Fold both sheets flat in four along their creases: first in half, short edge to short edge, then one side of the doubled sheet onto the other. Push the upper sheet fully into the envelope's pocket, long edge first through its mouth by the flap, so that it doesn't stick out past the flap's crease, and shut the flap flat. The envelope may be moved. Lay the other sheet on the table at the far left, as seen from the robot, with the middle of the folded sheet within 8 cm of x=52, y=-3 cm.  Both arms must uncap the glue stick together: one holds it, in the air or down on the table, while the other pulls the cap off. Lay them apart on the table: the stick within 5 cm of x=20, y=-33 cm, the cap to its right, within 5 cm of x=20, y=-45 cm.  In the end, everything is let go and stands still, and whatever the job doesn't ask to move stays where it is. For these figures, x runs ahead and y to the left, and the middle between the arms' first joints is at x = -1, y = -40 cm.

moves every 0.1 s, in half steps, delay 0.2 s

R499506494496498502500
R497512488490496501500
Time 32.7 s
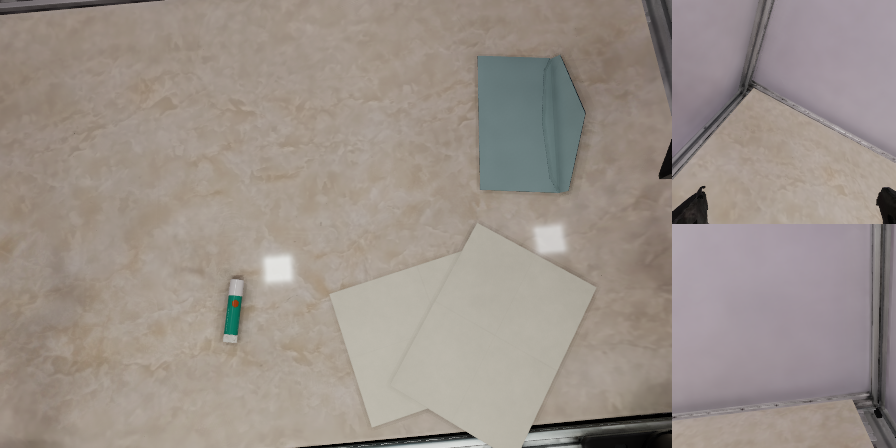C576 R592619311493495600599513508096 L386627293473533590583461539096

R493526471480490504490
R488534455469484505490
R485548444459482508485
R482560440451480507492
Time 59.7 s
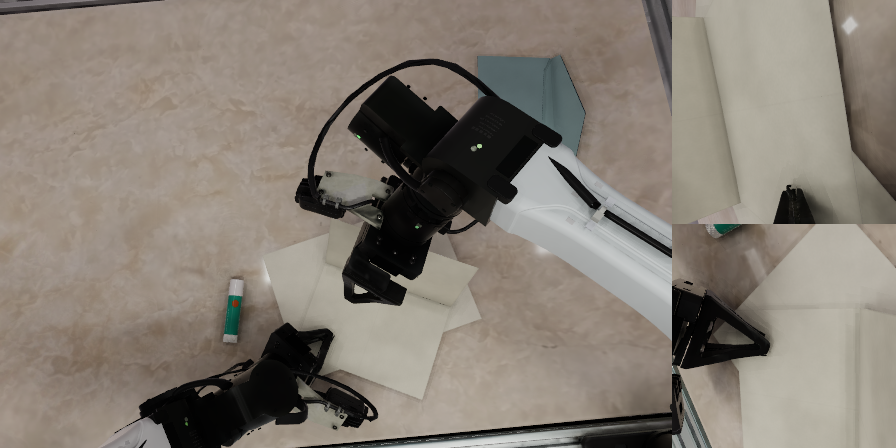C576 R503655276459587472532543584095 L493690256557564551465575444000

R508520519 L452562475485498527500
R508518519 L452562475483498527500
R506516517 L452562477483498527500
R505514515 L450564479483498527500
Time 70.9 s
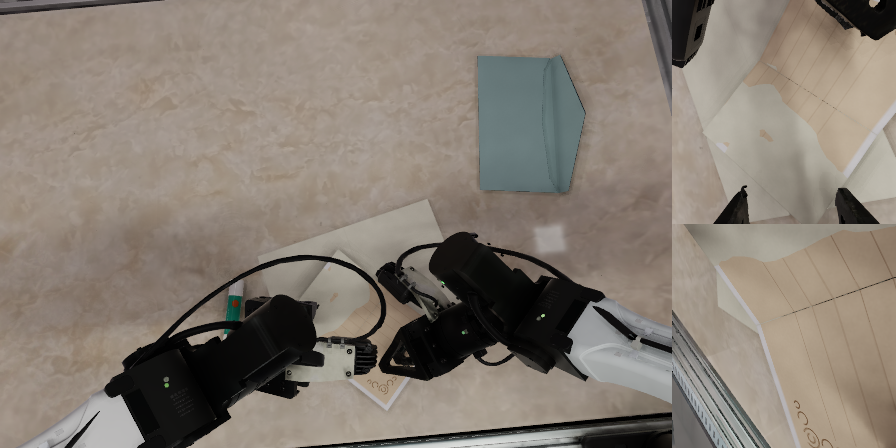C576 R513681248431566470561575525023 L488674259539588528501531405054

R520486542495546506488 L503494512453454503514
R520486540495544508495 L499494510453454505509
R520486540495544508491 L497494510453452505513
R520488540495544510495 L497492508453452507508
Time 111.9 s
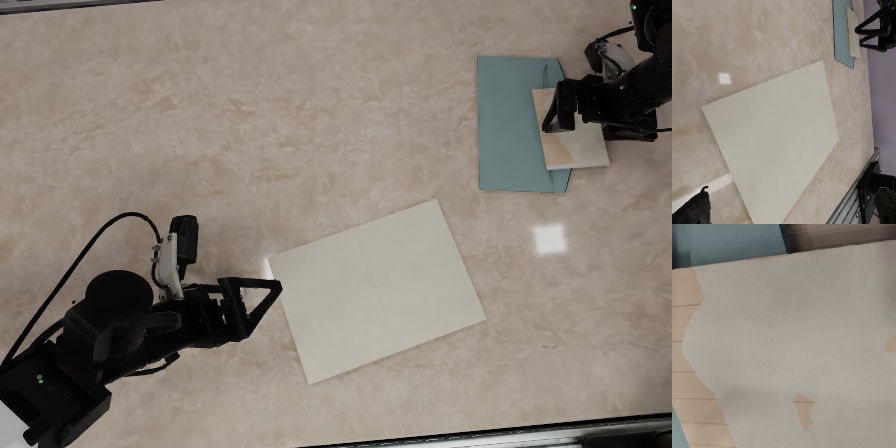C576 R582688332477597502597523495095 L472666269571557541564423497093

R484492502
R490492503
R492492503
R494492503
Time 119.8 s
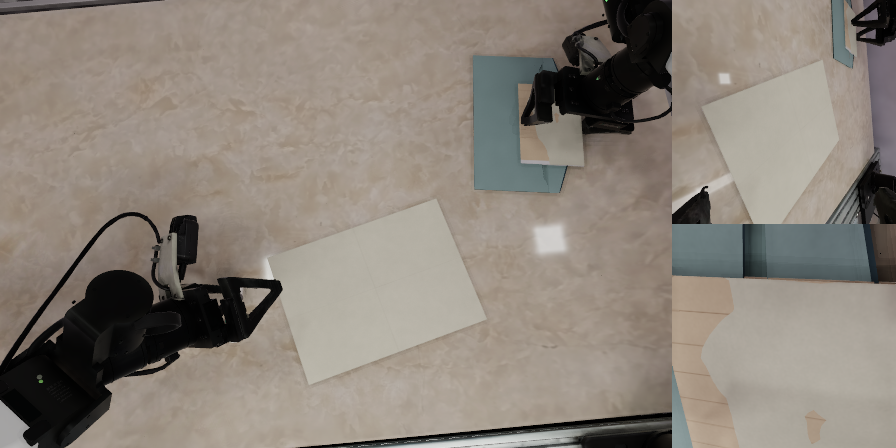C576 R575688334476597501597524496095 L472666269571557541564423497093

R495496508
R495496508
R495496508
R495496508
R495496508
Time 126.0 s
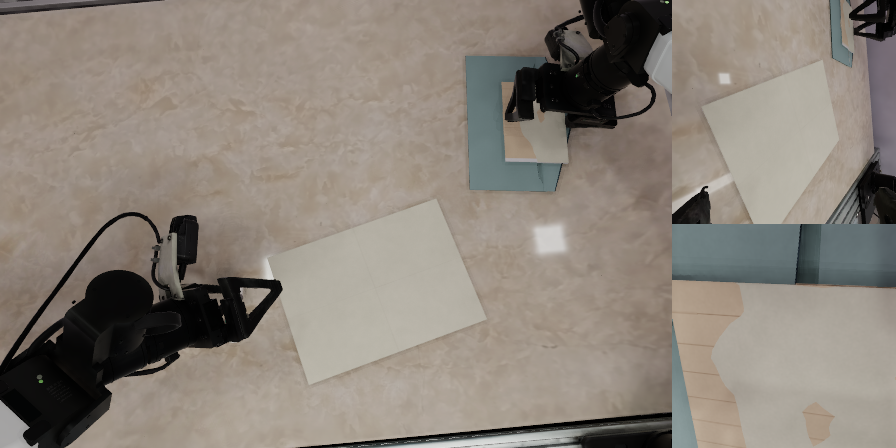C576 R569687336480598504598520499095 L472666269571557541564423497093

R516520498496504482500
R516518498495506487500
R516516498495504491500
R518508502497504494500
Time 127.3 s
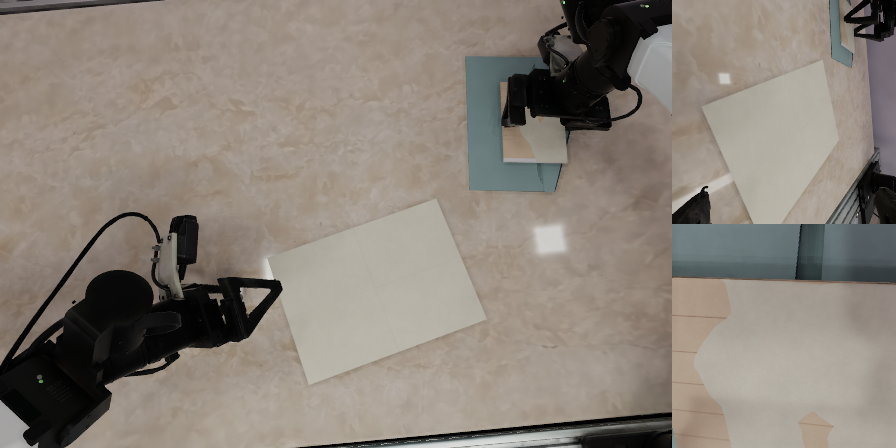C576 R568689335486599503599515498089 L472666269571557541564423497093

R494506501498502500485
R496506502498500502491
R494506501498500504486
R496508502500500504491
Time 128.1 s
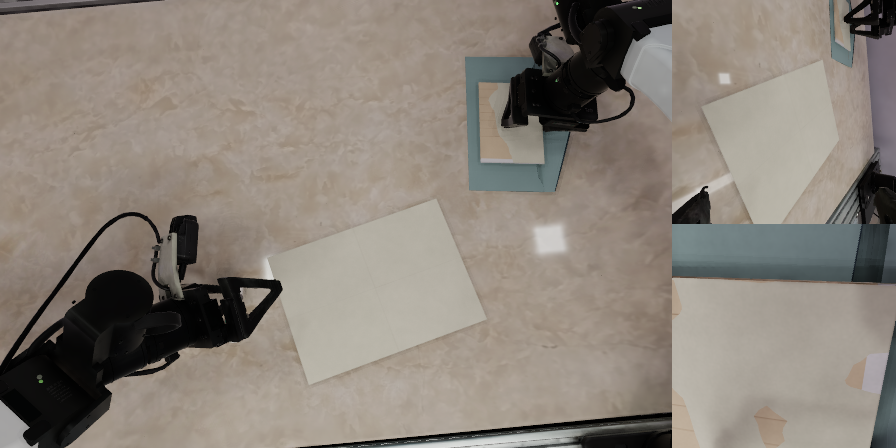C576 R564689335479598502598521497056 L472666269571557541564423497093

R500508500499500506494
R506508501
R510498501
R512488501
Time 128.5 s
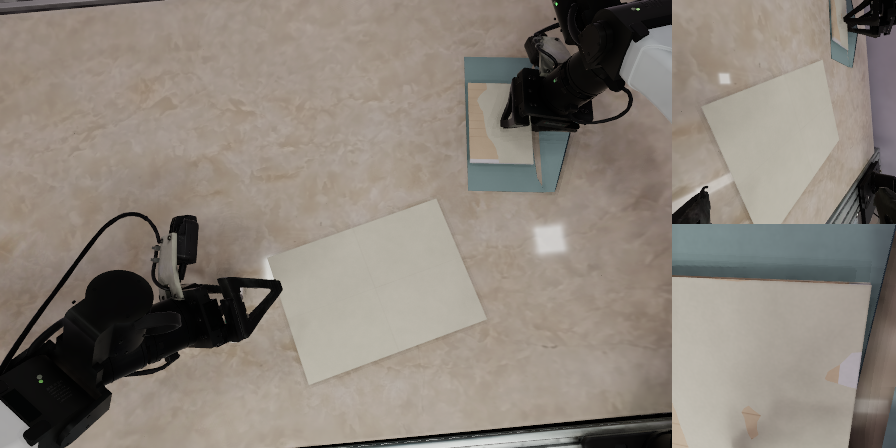C576 R563689335476597502597525497046 L472666269571557541564423497093

R514472501
R516458504
R518444504
R519432508
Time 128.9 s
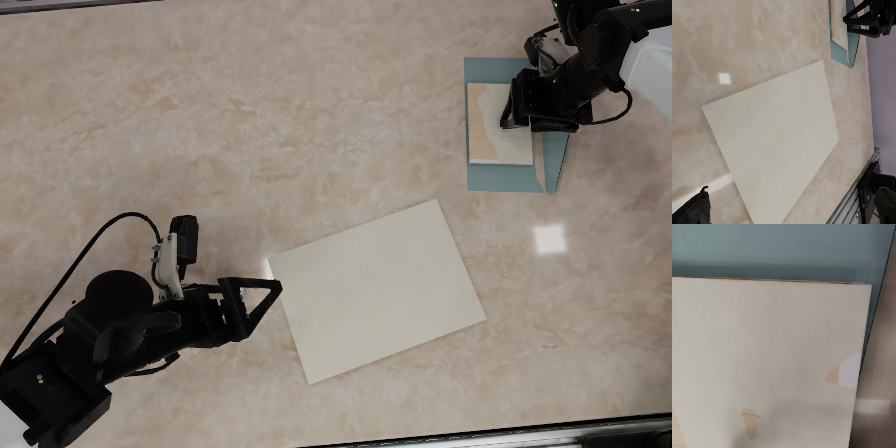C576 R563689333476597500597524497046 L472666269571557541564423497093

R514434517508500501500
R512444523510500501500
R512456523512500501500
R512460523512500501500
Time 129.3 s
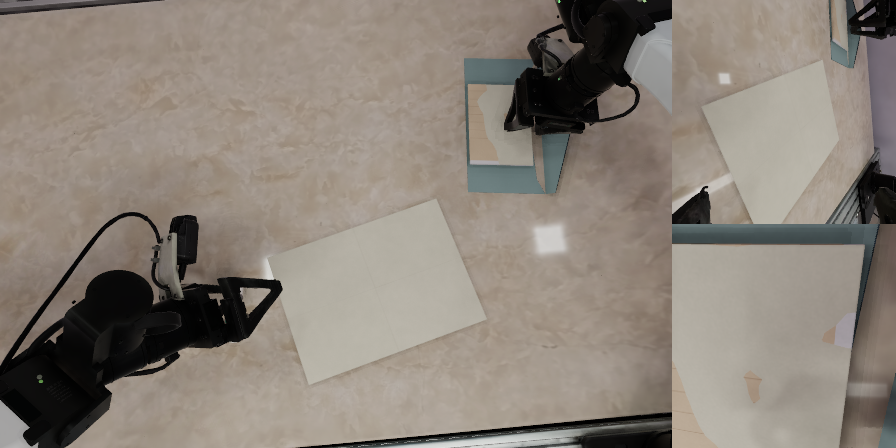C576 R563686332477597497597523496046 L472666269571557541564423497093

R512462525514500501500
R511462527514500501500
R510462525514500501500
R510466523512500501500
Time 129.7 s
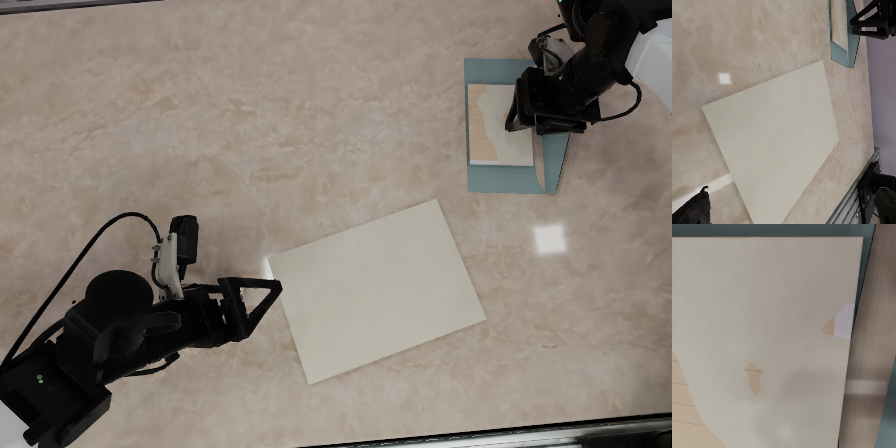C576 R563685332477597497597523496046 L472666269571557541564423497093

R507474515508500501500
R501480508506500501500
R500484502
R498488500
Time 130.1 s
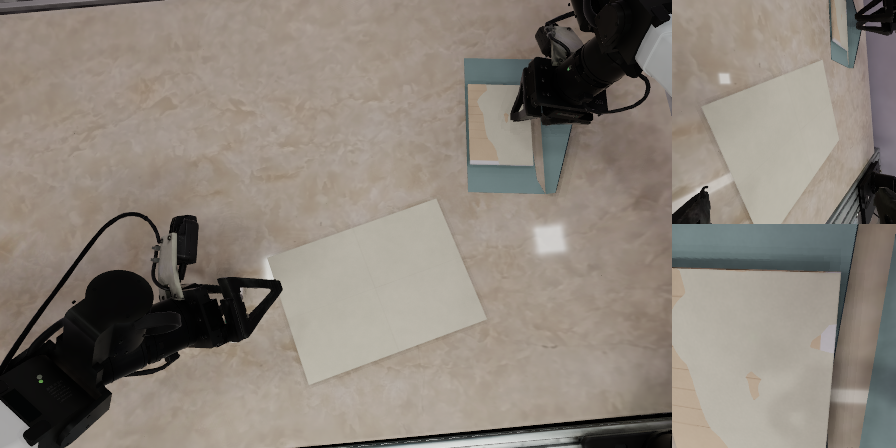C576 R565682335476597501597524497046 L472666269571557541564423497093

R498488500
R500492498
hold
R500504496
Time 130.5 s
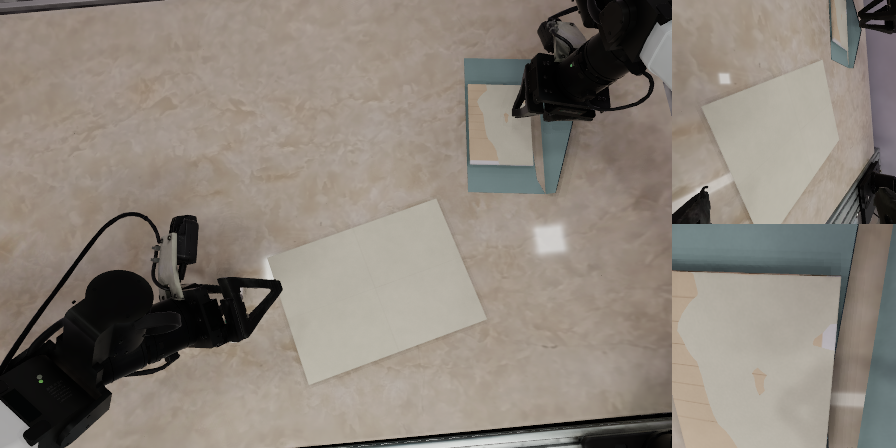C576 R565680335476597502597524497046 L472666269571557541564423497093

R498506496
R498506496
R500506496
R500506496
R500506496
R498506496
R500504498
hold
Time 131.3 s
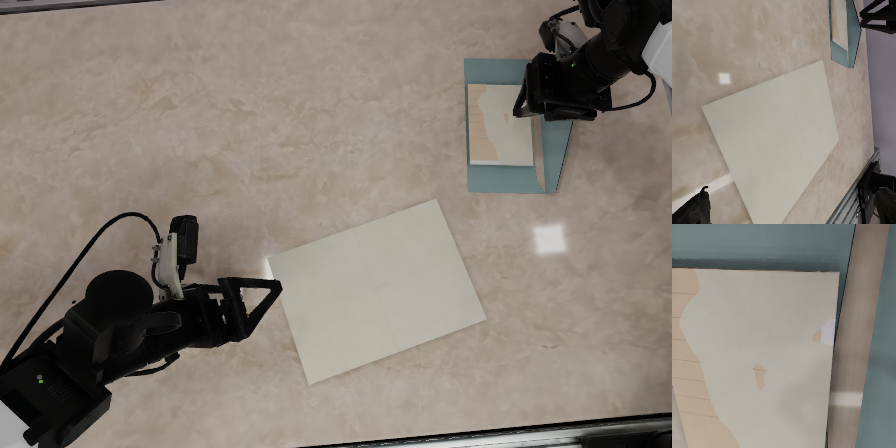C576 R565680335476597501597524497046 L472666269571557541564423497093

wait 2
R502484500501500508509
R504468500501500514509
R520448500503500530524
R536430500504500543518
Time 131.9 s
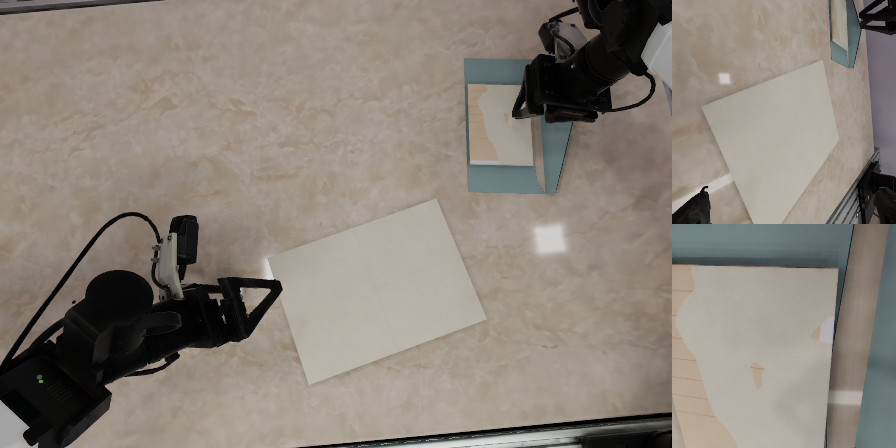C576 R565680335475597501597525497054 L472666269571557541564423497093

R558434500505498553528
R571446497503496557517
R561486492501492552518
R549520489500490546508
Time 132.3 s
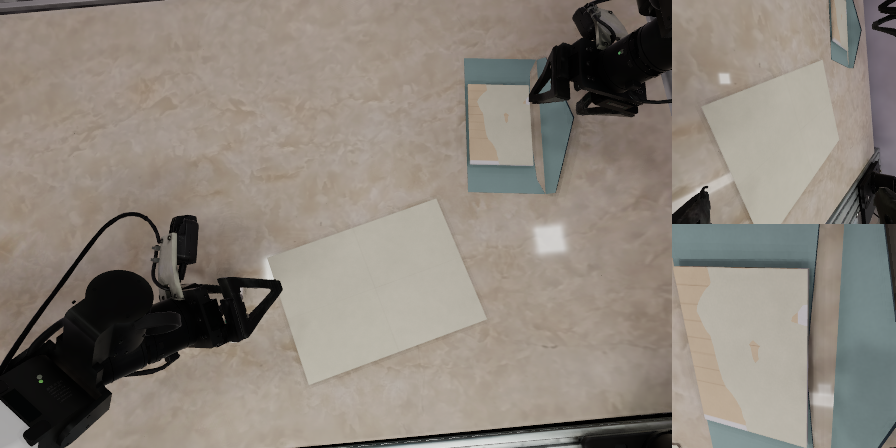C576 R575671336458591506590542494088 L472666269571557541564423497093

R519538488499488534505
R499544492499488526500
R480550496500490518500
R476560502499492514500
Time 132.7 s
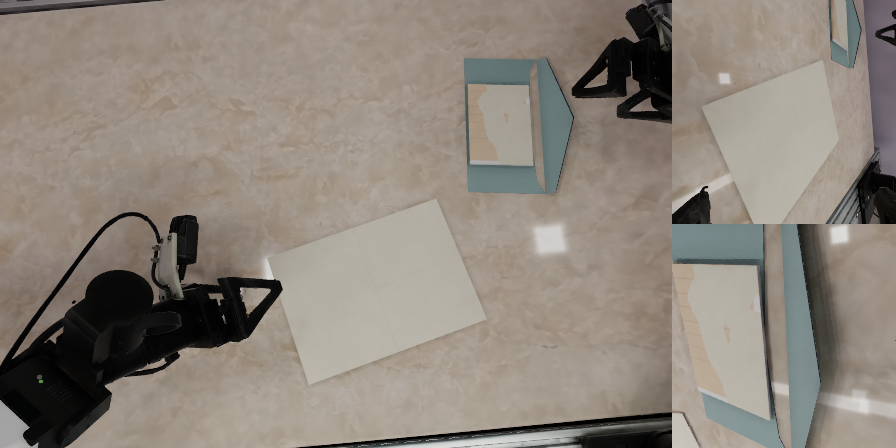C576 R584672334445584505583555495095 L472666269571557541564423497093

R471562505499496512500
R467556509501496510500
R457552508499496510500
R451546507497498510500
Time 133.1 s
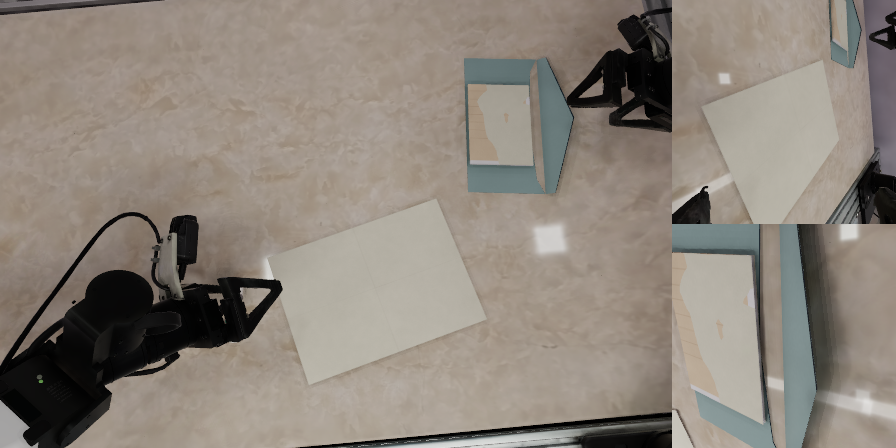C576 R583676334444582505582557497095 L472666269571557541564423497093

R449534511497500510500
R449532507495500510500
R453524505495502510500
R457518504495502510500
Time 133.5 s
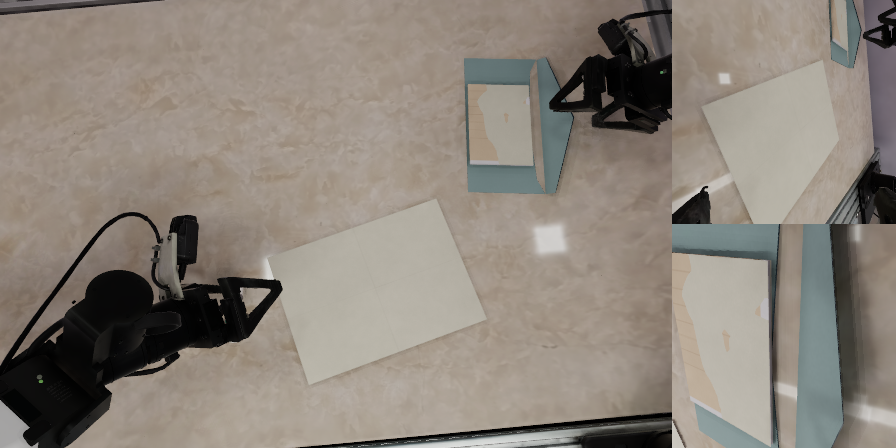C576 R577678334443582505582557500095 L472666269571557541564423497093

R463510504495502510500
R467500505495502510500
R471490505497502510500
R473482507497502510500
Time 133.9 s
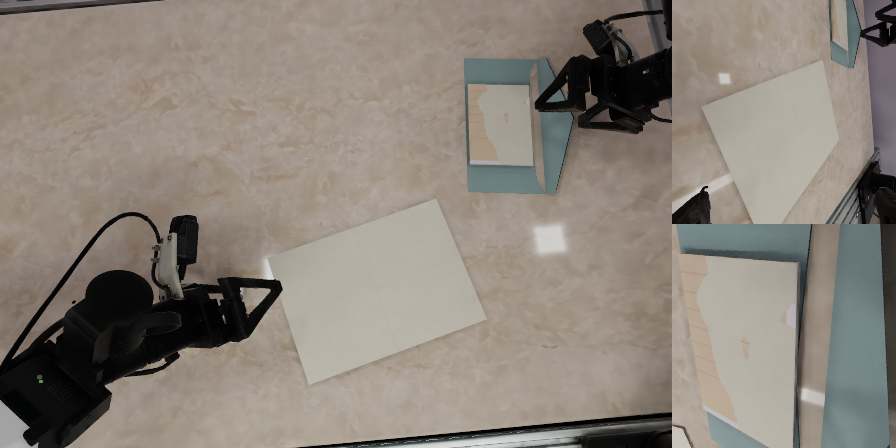C576 R573679334443582504582557499095 L472666269571557541564423497093

R471474507499500510500
R469468509499500508500
R465466509499500508500
R463468506499500508500
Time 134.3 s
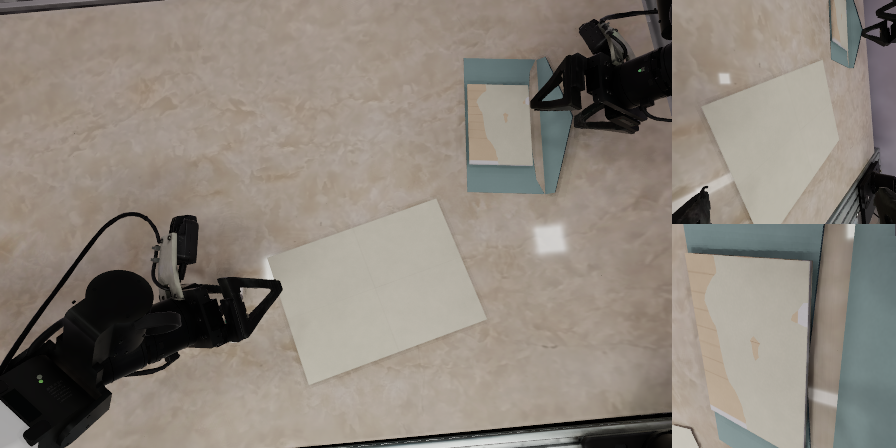C576 R571677334443582504582557498095 L472666269571557541564423497093

R463472504499500508500
R465476505499500508500
R465478507499502508500
R463478510501502508500
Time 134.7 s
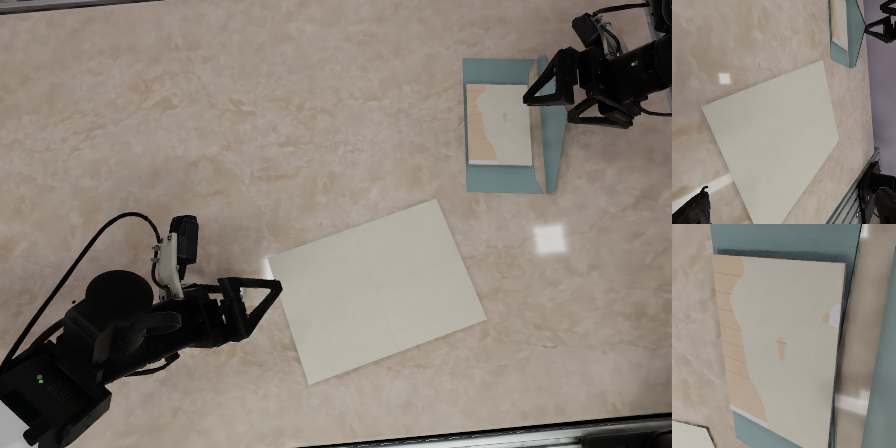C576 R568675334443582503582557498095 L472666269571557541564423497093

R461482510501502508500
R459484512503500508500
R458488514505500509500
R458492518505500509500
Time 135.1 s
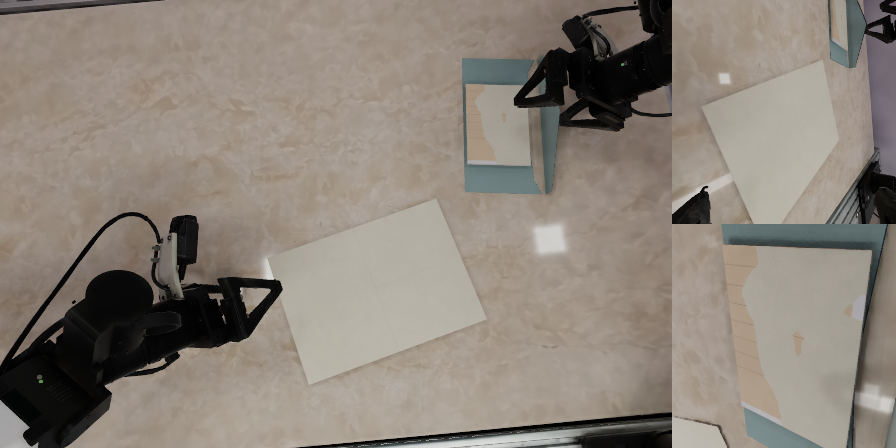C576 R564675333443582501582557496095 L472666269571557541564423497093

R458498520507500509500
R458506518505502507500
R462512518505502507500
R468520515503502506500
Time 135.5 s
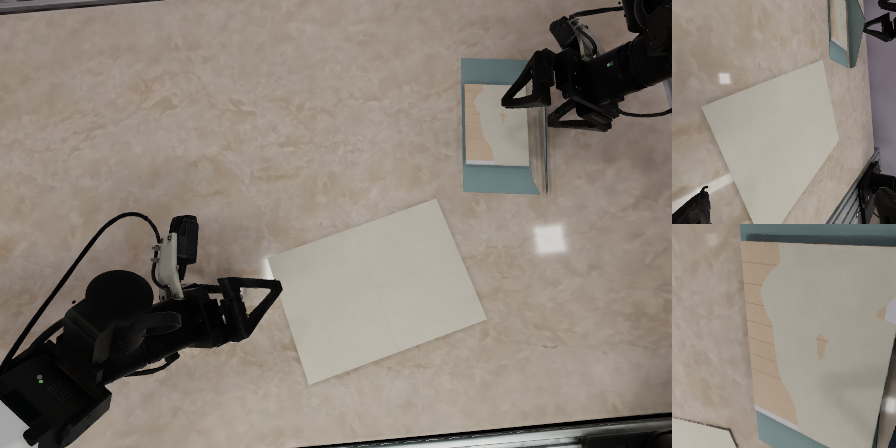C576 R560675333443582501582557497095 L472666269571557541564423497093

R475522512501500506500
R481528508
R481530508
R481532506
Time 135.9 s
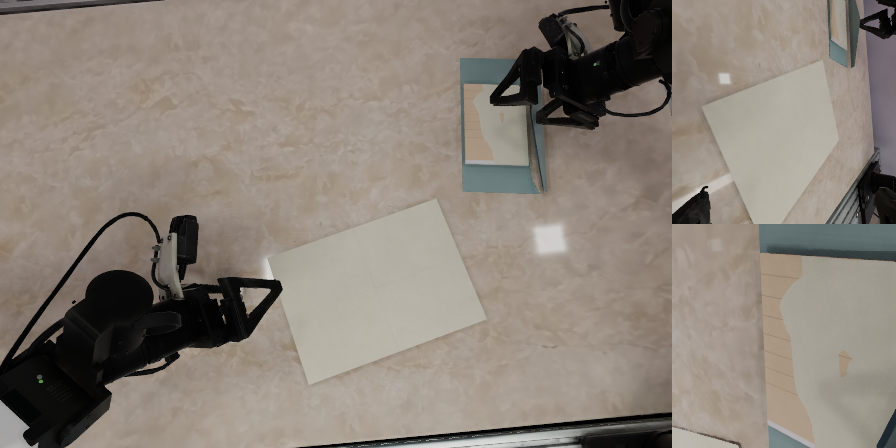C576 R557675335442581503581558498095 L472666269571557541564423497093

R483534504
R485536505
R488534503
R488532503
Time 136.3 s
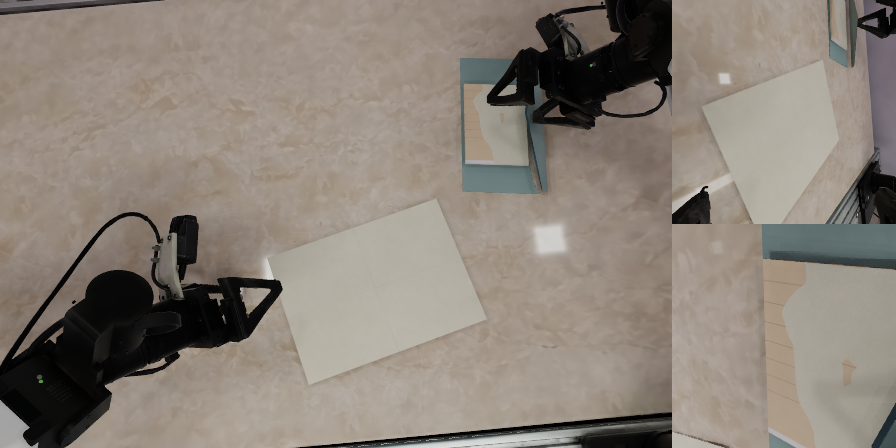C576 R557676335442581504581558498095 L472666269571557541564423497093

R488530503
R488528503
R488528503
R488528501
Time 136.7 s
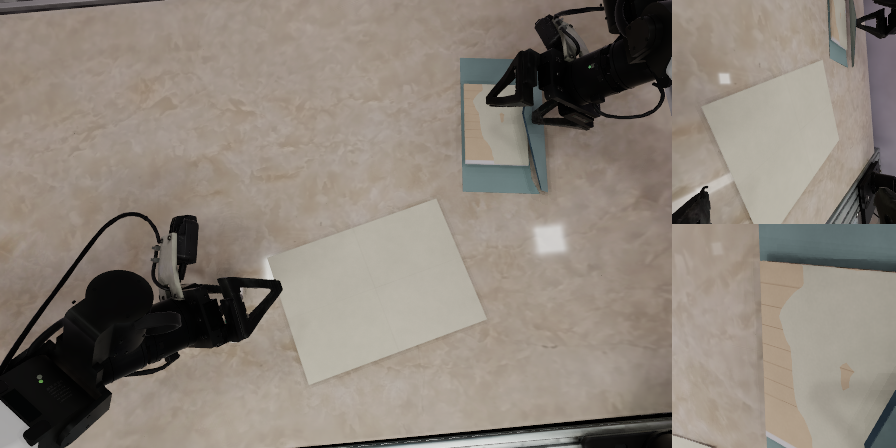C576 R557677335442581505581558499095 L472666269571557541564423497093

R488528501496500504500
R490526499496500504500
R494516497
R496502500
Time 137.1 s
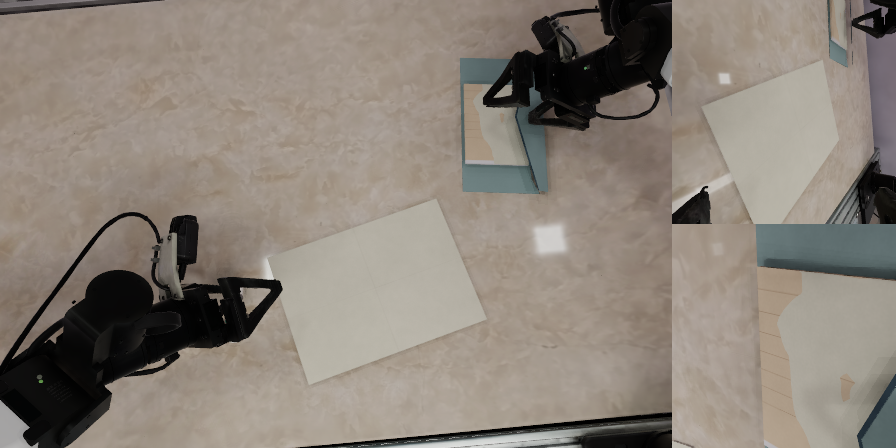C576 R556680335441581504581559498095 L472666269571557541564423497093

hold
hold
hold
R502506498
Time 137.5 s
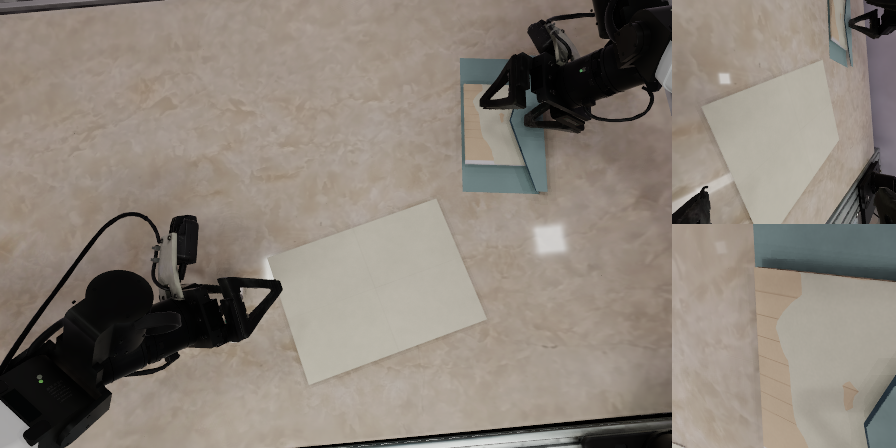C576 R555680335440580504580560498095 L472666269571557541564423497093

R502508498
R502508498
R500508498
R502508498
R502508498
R502506498
R502508498
R502508498
R502508498
R500498498 L500502502498504502500
R500490496 L502504504496506502500
R491472485 L503510506494514501489
R483456472500498496500 L505514513490520503489
R467456449501494488500 L509516515488528503478
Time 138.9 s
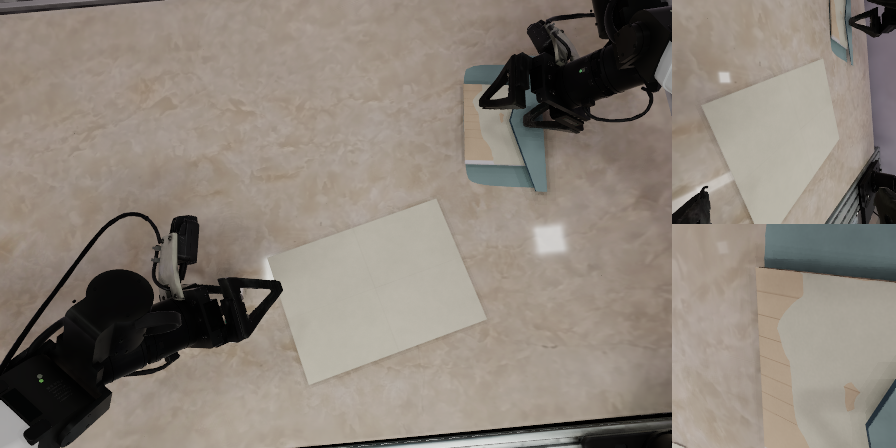C576 R555680336440580504580560498095 L472666269571558540564423498090

R453456427502488480500 L511518513486534503485
R462456438504490478500 L512514503488532501491
R467460443509488473500 L510516497486534501486
R477468448511488467500 L509518493486534501486
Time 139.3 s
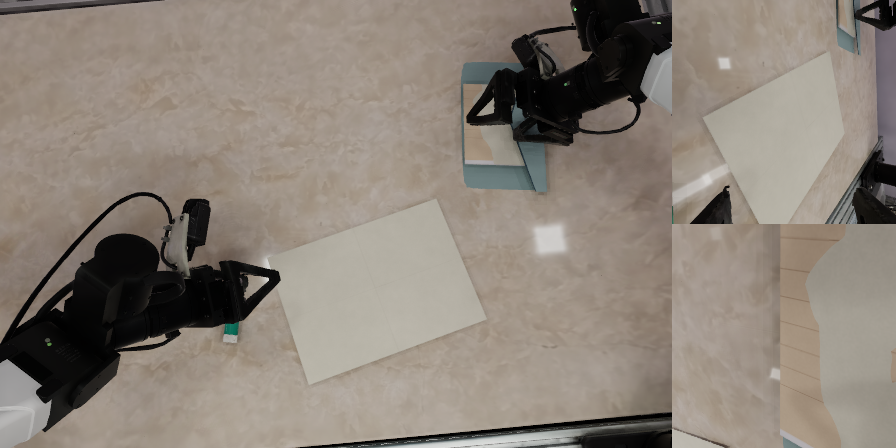C576 R547680326444583497583556501095 L473669273574561529565424496068

R489470453513490465500 L508514497486532501490
R481470448514486463500 L508518499486532501485
R476472441516484461500 L506518497484534500485
R483470450514488463500 L507516495484532500491
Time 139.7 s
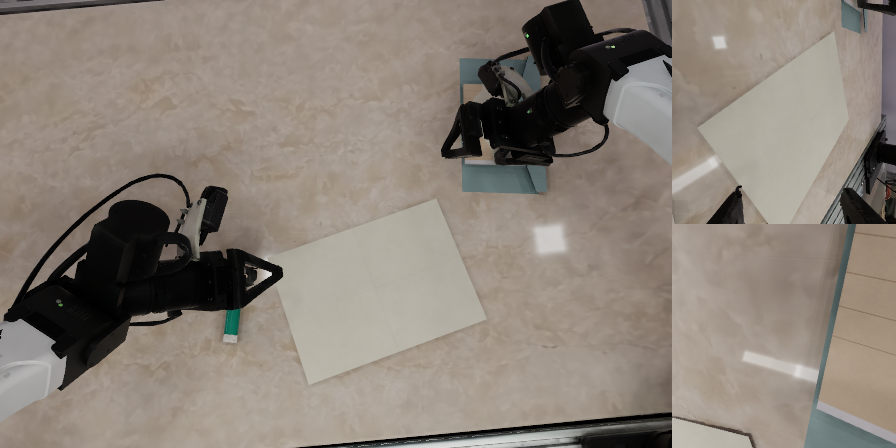C576 R541682317455589493589545509095 L474672275576563516564424492050

R483474446514488461500 L505518494482532500485
R481476444514486459500 L503520490482534500486
R491476453514490463500 L503516490482532500490
R485480444512486463500 L501518490480534500485
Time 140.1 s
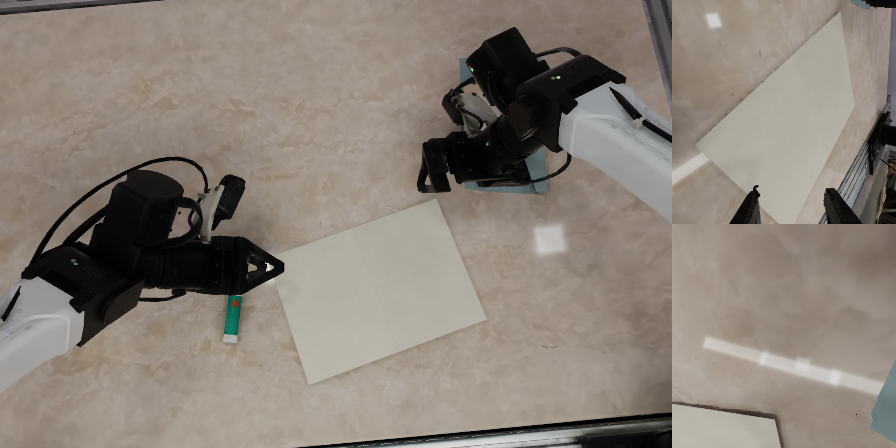C576 R534684308470595493593531520095 L476674277577564503564424487027

R486482442512488461500 L499518488478534500486
R494482455511490465500 L499514486480530498491
R499490468511494471500 L497518486478532500494
R506500480510496475500 L498518484474536499494
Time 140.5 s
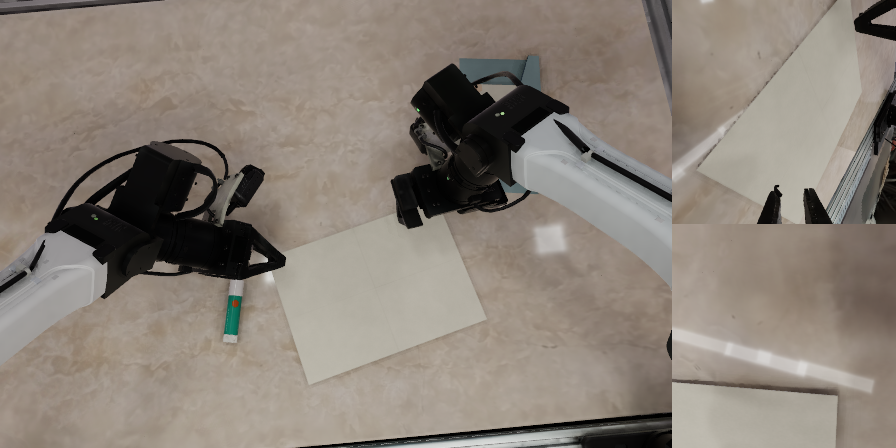C576 R527686297485599493594517531095 L478677280575565490563425483013

R516508498510502481500 L501520490474538499490
R522518504508502483500 L499522486472538499495
R522520506505502486500 L491524473472530499500
R517514510507502489500 L489518469474524497500
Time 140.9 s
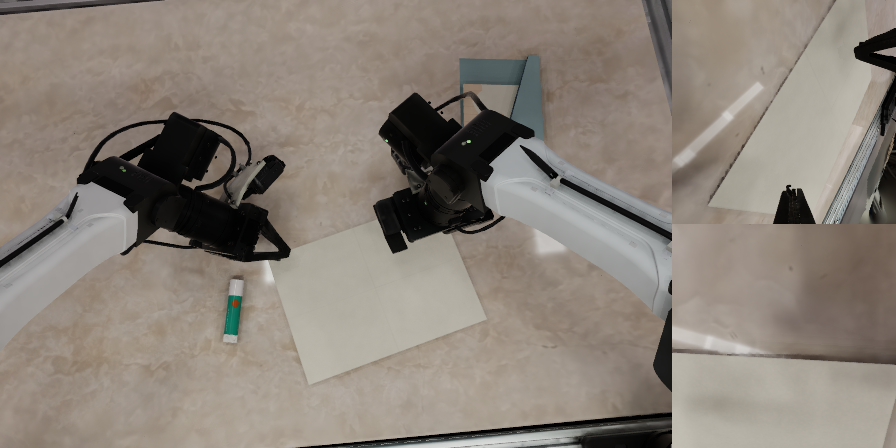C576 R526687293492599494594510534095 L479682283571566475562425477000

R513506513509502493500 L489512469476516498500
R511500515509502493500 L490508475480510496500
R511504515509502495500 L494506479484506494500
R511506515509502495500 L494506479486504495500
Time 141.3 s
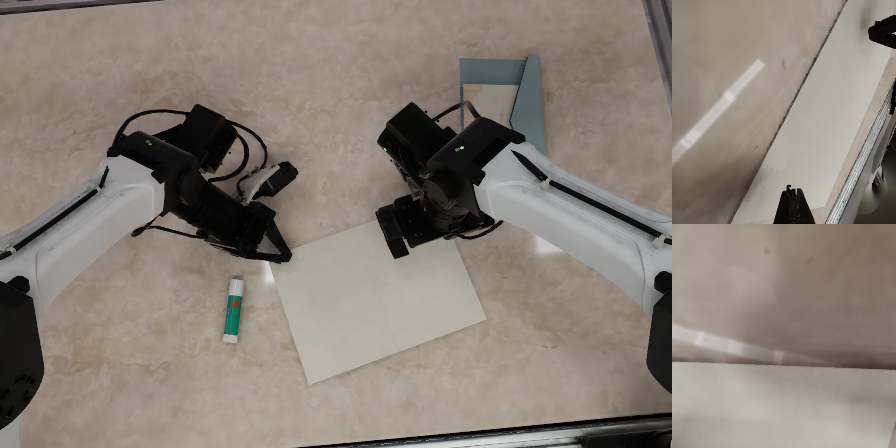C576 R527690293494600493594508533095 L479686282567565464560424475000

R511506513507502495500 L496502483486502495500
R511508513507502495500 L496504483486500495500
R511510513507502495500 L496506483486500497500
R511510513507500495500 L495502485486500495500
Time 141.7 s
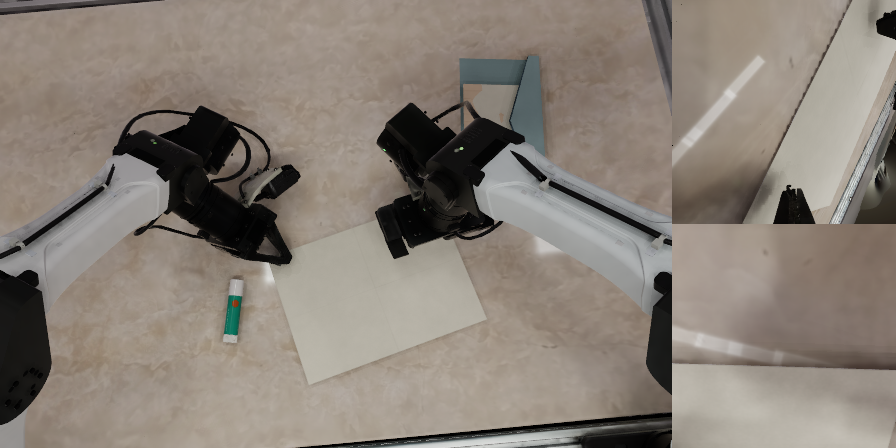C576 R527690293494600493594508533095 L479687282566565463560424474000

R511508513507500495500 L496502483486500497500
R511508513507500495500 L496500483486500497500
R511508513507500495500 L496498483486500497500
R511510513507500495500 L495498485486500495500
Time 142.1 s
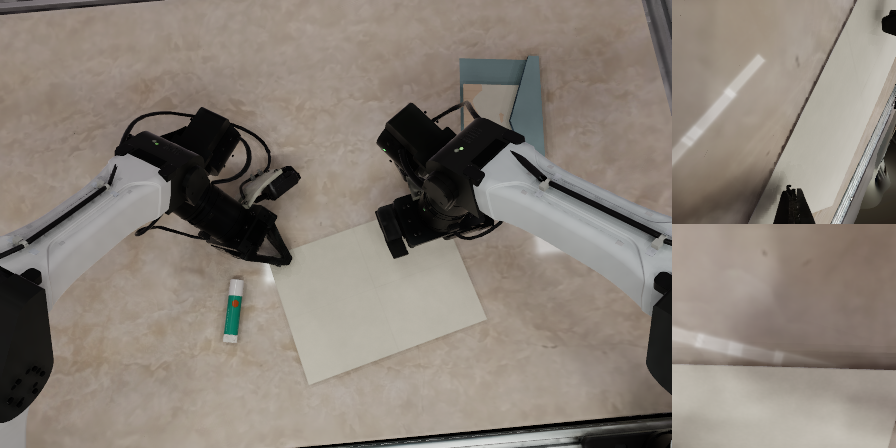C576 R527690293494600493594508533095 L479688281566565463560424474000

R511508513507500495500 L495498485486500495500
R511508513507500495500 L495498487488498497500
R511510513507500495500 L497496490490498497500
R511510513507500495500 L501494494
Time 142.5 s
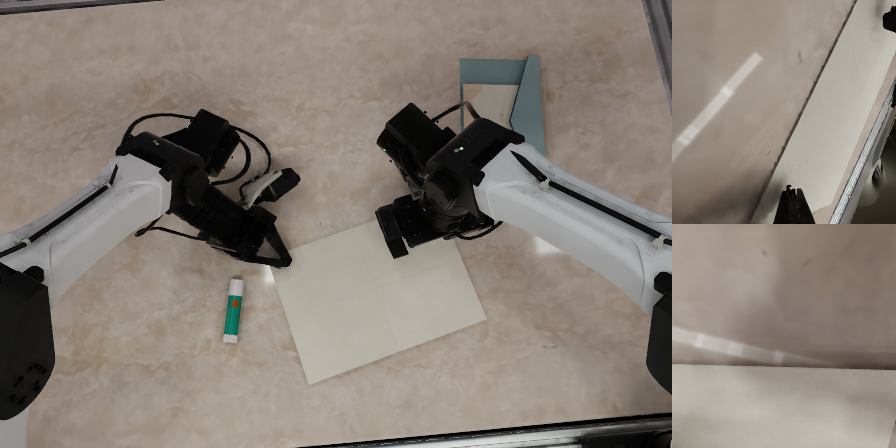C576 R527690293494600493594508533095 L478688280567562460559422477000

R511508513507500495500 L500494496
R511508513507500495500 L500498498
R511510513507500495500
R511510513507500495500
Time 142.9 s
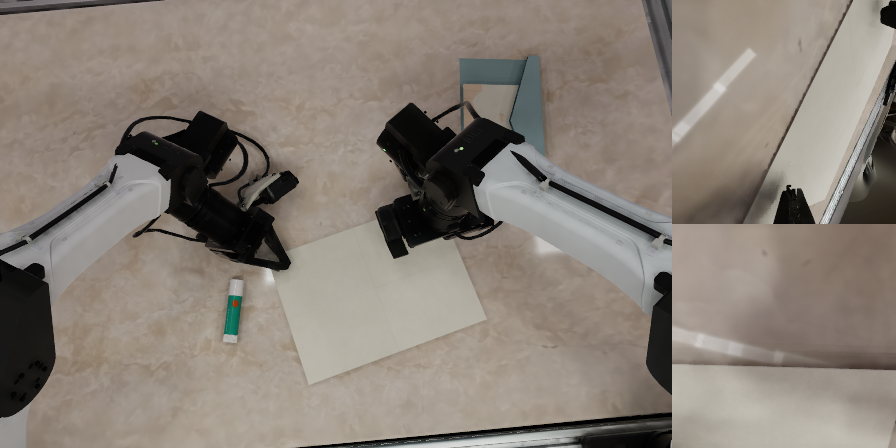C576 R527690293494600493594508533095 L478688280568561459558421480000

R511508513507500495500
R503508512506500497500 L500500498
R495506512506500499500 L500500496
R479506506506498501500 L501500492
R466504503506498503500 L501500490
R458504500506498503500 L501510490
R450504497506498503500 L503514494
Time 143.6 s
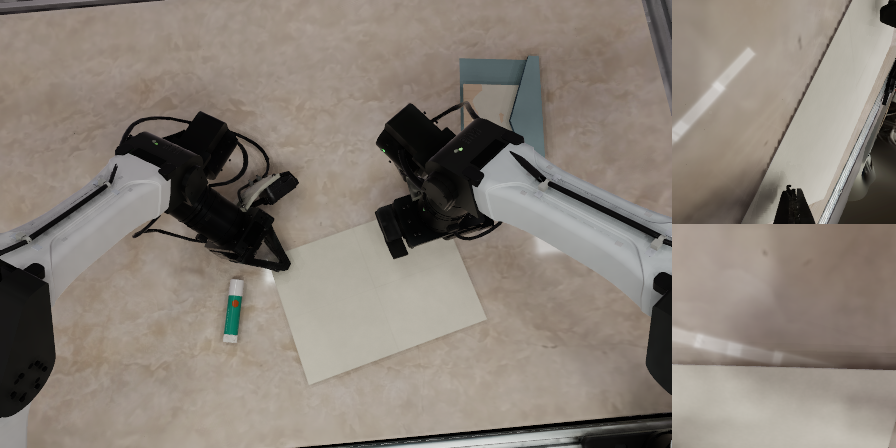C576 R526690293495600494594507533095 L478688279568561458558421480000

R458502500 L500520498504500504500
R470502503 L496524498505502507500
R481502506 L494528495503502508500
R485502507 L493530493503502510500
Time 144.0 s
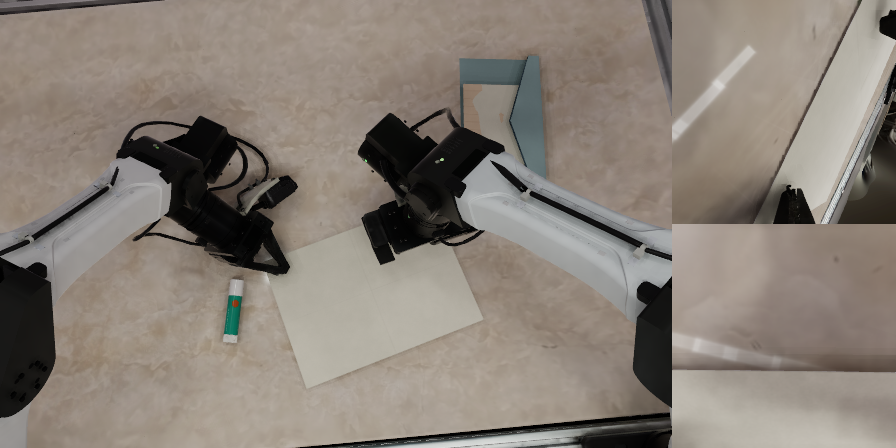C576 R522690292496600496594506534095 L478689279568561459558421480000

R485502507 L491534493503502512500
R485502507 L489538493503502514500
R485502507 L487542493503502514500
R485502507 L485548492502502516500
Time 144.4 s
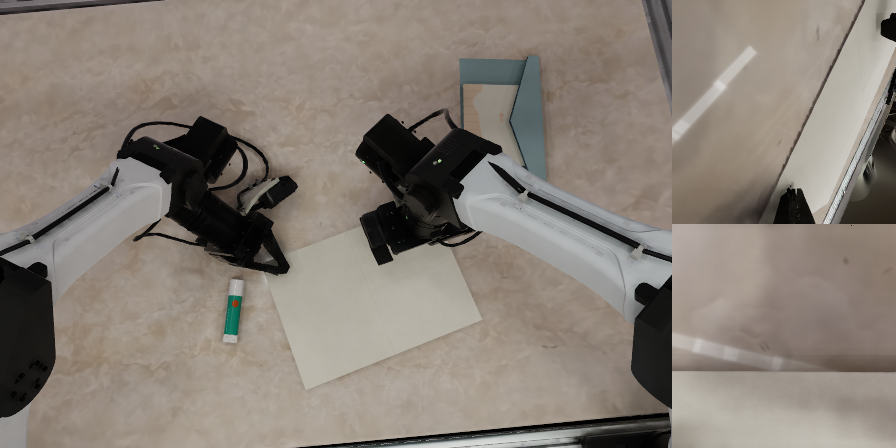C576 R522690292496600496594506534095 L478690279568561459558421480000

R485502507 L485548492502502516500
R485502507 L485548492502502516500
R485502507 L485548492502502516500
R485502507 L485548492502502516500
R485502507 L485546492502502516500
R485502507 L485546492502502516500
R485502507 L485546492502502516500
R485502507 L485546492502502516500
R485502507 L485546492502502518500
R482502500 L485546492502502518500
R478502494 L485546492502502518500
R478502494 L484546494502502518500
R478500494 L482546494502502518500
R478498494 L482546494502502518500
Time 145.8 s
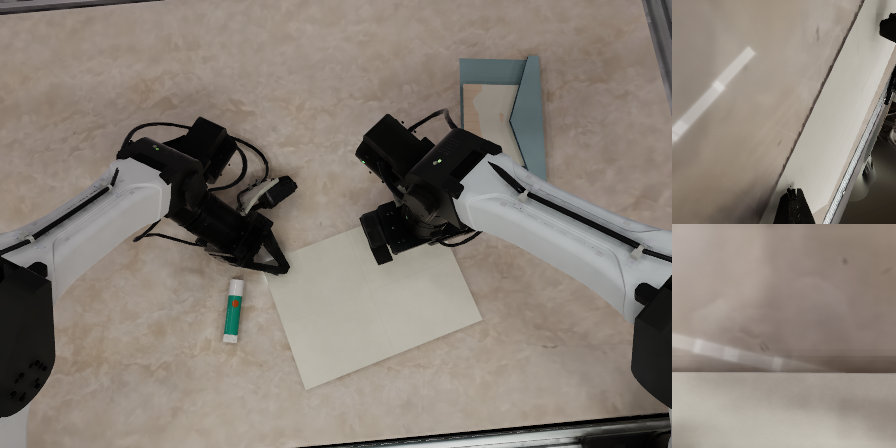C576 R522690292496600497594505534095 L478690279568560459558421480000

R478494494 L482546494502502518500
R478490494499500506500 L485546492502502518500
R477484494499500508500 L484546494502502518500
R477478492499500508500 L484546494502502518500
R477478492499500508500 L482546494502502518500
R477478492499500508500 L482546494502502518500
R477478492499498508500 L484546494502502518500
R477478492499498508500 L484546494502502518500
R477478492499498508500 L485546492502502518500
R477478494499498508500 L482546494502502518500
R476478496499498508500 L482546494502502518500
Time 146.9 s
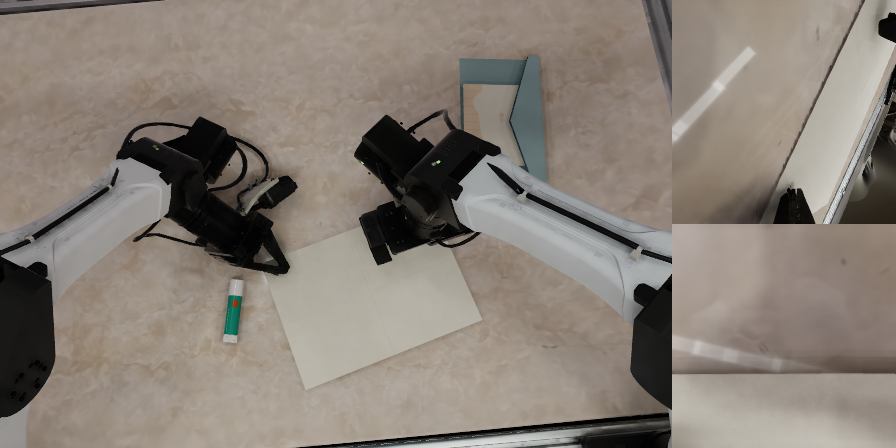C576 R522690292496600497594505533095 L478690279568560459558421480000

R478478502501500508500 L482546494502502518500
R479482506503500508500 L484546494504502518500
R487490509503500506500 L484546494504502518500
R487492509503498506500 L484546494504502518500
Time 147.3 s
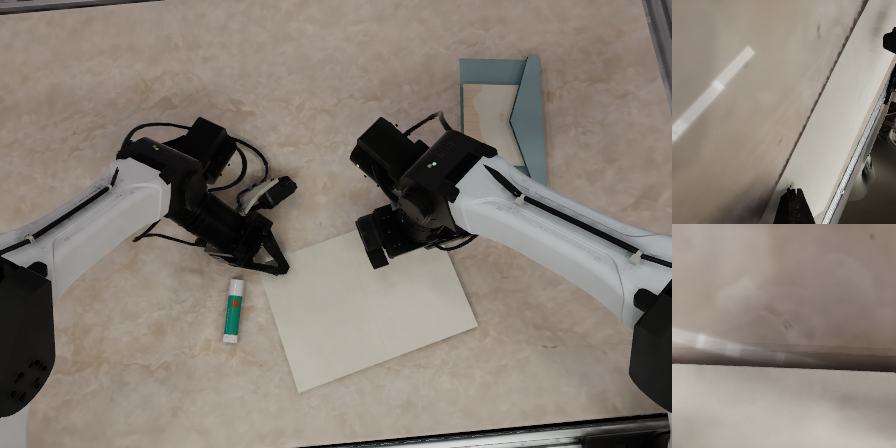C576 R520689290496600495594506533095 L478690279568560459558421481000

R489492509503498506500 L484546496504502518500
R485484507503498506500 L484546496504502517500
R483476504503500506500 L482546496504502518500
R482466502503500508500 L482546496504502518500
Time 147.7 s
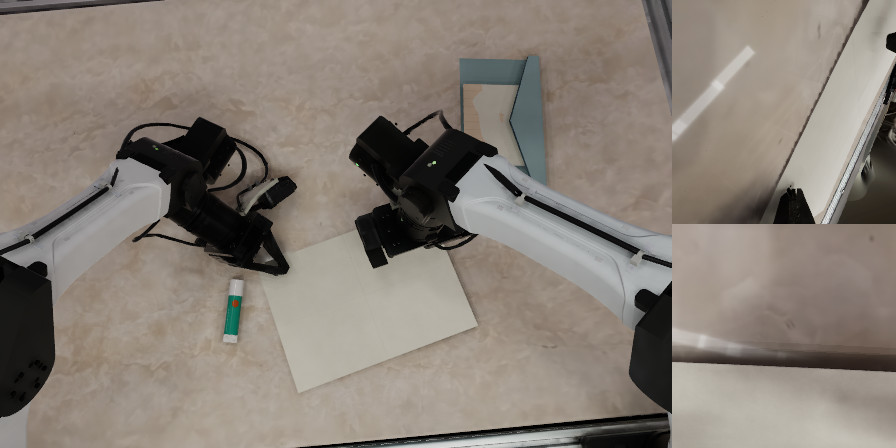C576 R520688290495600495594506533095 L477690278568560459558421481000

R486460499503500508500 L484546496504502518500
R488452495501500510500 L484546496504502518500
R483440492501500514500 L484546496504502518500
R477424490500500520500 L484546496504502518500
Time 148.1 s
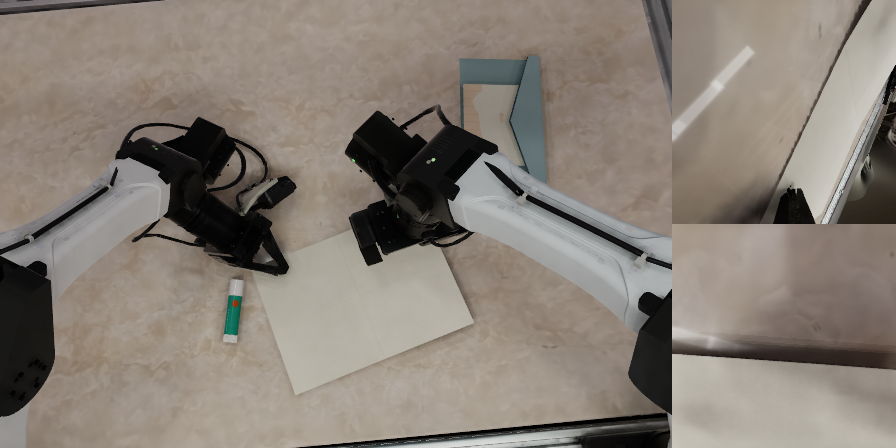C576 R518686290492600495594509534096 L477690279569560459558421481000

R471416487498500524500 L484546496504502518500
R467414485497502528500 L484546496504502518500
R468418483495502528500 L484546496504502518500
R495432489496506518500 L484546496504502518500
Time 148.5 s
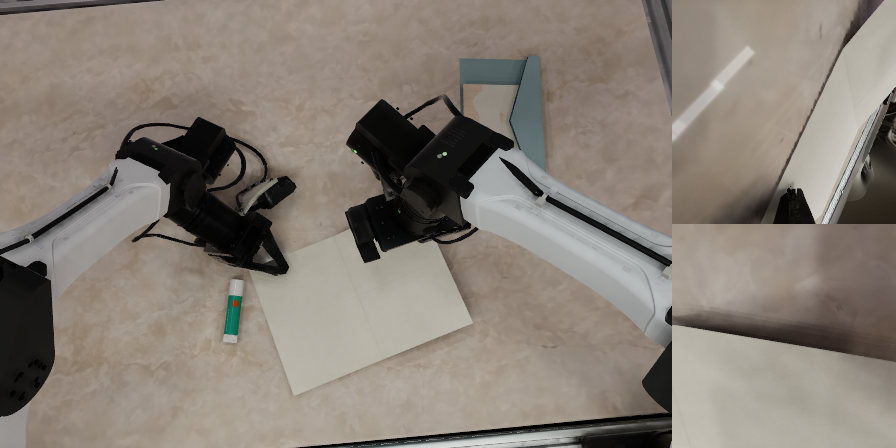C576 R511675289479598493591522535096 L477690279569560459558421481000

R510440499497510512500 L484546496504502518500
R508448501500512504500 L484546496504502518500
R504454502504512500500 L484546496504502518500
R508466505507512493500 L484546496504502518500
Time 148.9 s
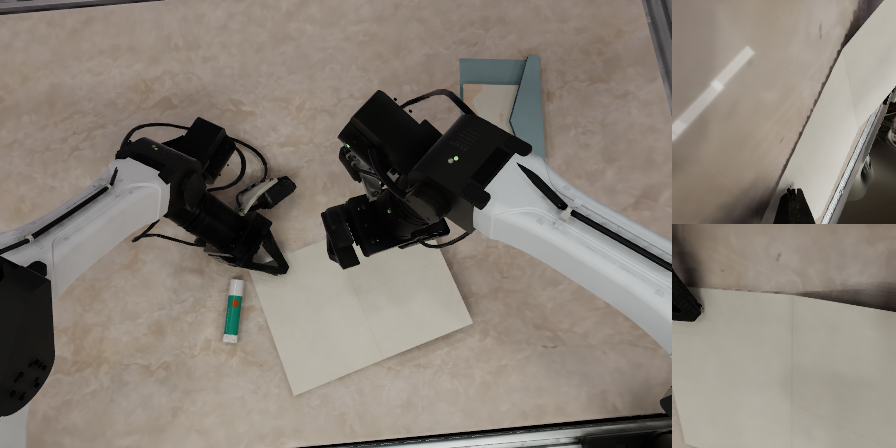C576 R503666285464593489586537534096 L477690279569560459558421481000

R518482502505510486500 L484546496504502518500
R527492507504512482500 L484546496504502518500
R535498511504512480500 L484546496504502518500
R539508512504512478500 L484546496504502518500
